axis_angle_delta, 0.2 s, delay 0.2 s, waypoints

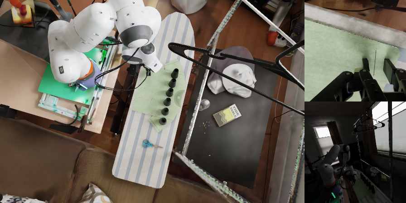R 288 186 147, 0 0 -100, -30 95 0, 26. Camera 435 -202 1425, -5 15 -99, 95 30 0

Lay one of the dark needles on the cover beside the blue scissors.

position: 0.1 -0.1 -0.1; rotation: -0.29 -0.54 0.79 0.1; gripper: 0.0
